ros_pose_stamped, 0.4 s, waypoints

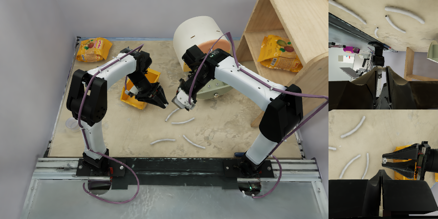R 227 3 188, -33 64 -69, 48 75 47, 0. L 237 48 138, -38 -49 -79, 87 -47 -13, 18. Camera -168 31 879, 46 1 -89, 1 -100 -1
right_pose: {position: {x: 0.2268, y: 0.0034, z: 0.1876}, orientation: {x: -0.180, y: -0.902, z: -0.308, w: 0.244}}
right_gripper: {position: 0.0000}
left_pose: {position: {x: 0.2371, y: 0.0479, z: 0.1378}, orientation: {x: 0.799, y: 0.504, z: -0.307, w: 0.112}}
left_gripper: {position: 0.0183}

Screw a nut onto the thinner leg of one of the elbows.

right_pose: {position: {x: 0.2247, y: 0.0058, z: 0.1929}, orientation: {x: -0.172, y: -0.900, z: -0.316, w: 0.245}}
left_pose: {position: {x: 0.2386, y: 0.0472, z: 0.1407}, orientation: {x: 0.800, y: 0.504, z: -0.306, w: 0.114}}
left_gripper: {position: 0.0000}
